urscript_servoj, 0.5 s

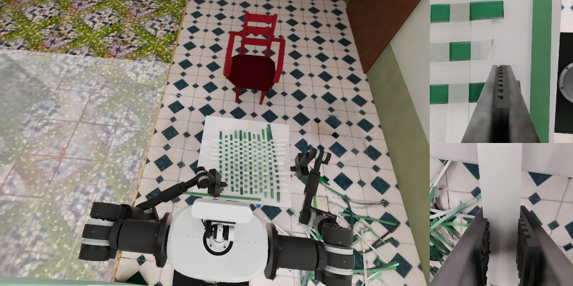R joints -69 77 103 -78 7 100 -111, 553 -477 6, 0 0 -100, 100 9 0, 15. L joints -99 -97 150 -95 -16 82 25, 389 -12 31, 2 -44 -90, -100 -5 0, 0. Camera -126 18 1465, 50 3 -87, 9 -100 3
servoj([-1.2075, 1.3516, 1.8000, -1.3549, 0.1187, 1.7526, -1.9341]) # right
rq_move(208) # right
servoj([-1.7327, -1.6988, 2.6163, -1.6602, -0.2749, 1.4358, 0.4388]) # left
rq_move(255) # left

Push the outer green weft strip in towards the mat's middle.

rq_move(255) # right
servoj([-1.7240, -1.7109, 2.5884, -1.6445, -0.2679, 1.4339, 0.4672]) # left
rq_move(254) # left
